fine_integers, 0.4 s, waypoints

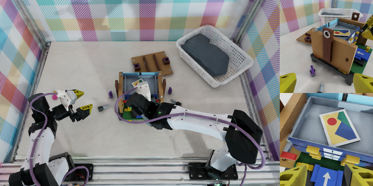R 271 -2 162, 74 21 -64, 27 -96 0, 44. L 260 226 189, 59 -78 -20, -80 -60 1, 69. Camera -159 -6 967, 50 1 -87, -1 -100 -1
27108,-244,16210,-27178,-3748,-12661,4433,25975,22630,18920,18595,-9185,15069,6875

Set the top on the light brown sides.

34968,-2362,21806,-27833,-3731,-11360,9212,25923,22611,19144,18585,-9197,15073,6934
